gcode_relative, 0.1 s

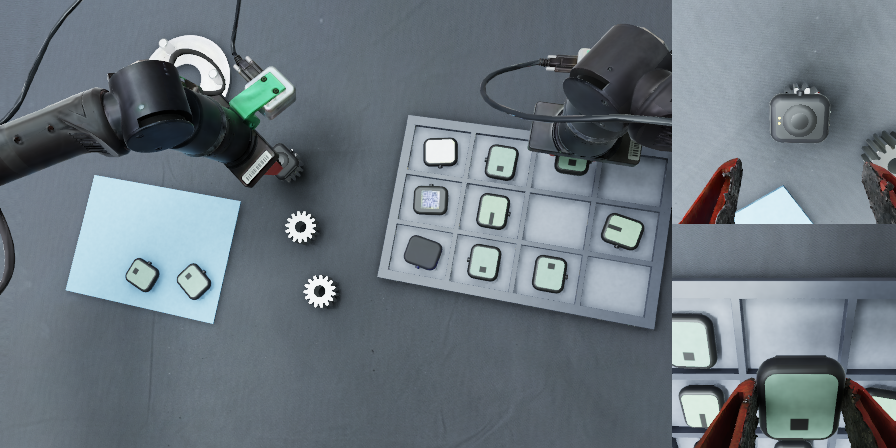R 489 -325 84, 0 1 -100, -20 -98 -1, 37. L 508 42 102, 9 -10 -99, -73 -69 0, 58. Camera 298 -215 852, 15 21 -97, 0 -98 -21

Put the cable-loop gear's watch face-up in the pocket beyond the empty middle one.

T1 G91 G1 X-0.8 Y-0.1 Z-8.9 A0.0 B0.0 C0.0 S24.4
T2 G91 G1 X-0.6 Y-0.4 Z-8.6 A0.0 B0.0 C0.0 S58.5
